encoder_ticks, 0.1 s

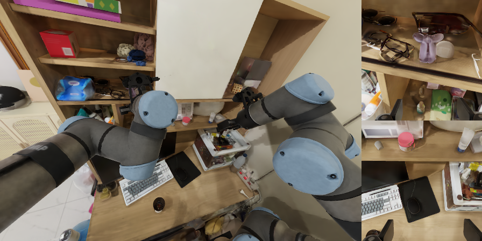R joints -72 -53 -111 -77 82 15, 376 -362 645, 50 1 -87, 1 -100 -1, 87. L joints -121 -88 -102 -29 124 -29, 530 7 683, 85 15 -51, 21 -97 7, 71. Camera 76 0 971, 72 -33 -61, -29 -94 15
1230,1442,786,1173,2981,2221,87,672,1047,892,1724,3463,1720,71

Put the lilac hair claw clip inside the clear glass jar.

1230,1442,786,1173,2981,2221,87,682,1029,951,1667,3461,1724,70
